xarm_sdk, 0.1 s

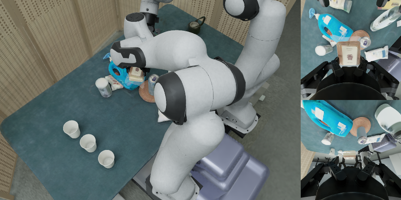R 480 -82 264, -40 62 -67, -85 -53 1, 85. L 417 30 218, 1 2 -100, -84 -54 -2, 66. Camera -111 491 1121, 35 -38 -86, -72 -70 1
right.set_servo_cartesian([480.1, -82.4, 263.7, 179.5, 47.6, -58.4])
right.set_gripper_position(846)
left.set_servo_cartesian([416.8, 30.2, 217.6, -178.9, 0.9, -57.4])
left.set_gripper_position(661)

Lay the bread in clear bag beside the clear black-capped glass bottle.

right.set_servo_cartesian([480.3, -82.4, 263.6, 179.4, 47.5, -58.4])
left.set_servo_cartesian([422.6, 15.8, 215.9, -180.2, 0.1, -57.9])
left.set_gripper_position(660)
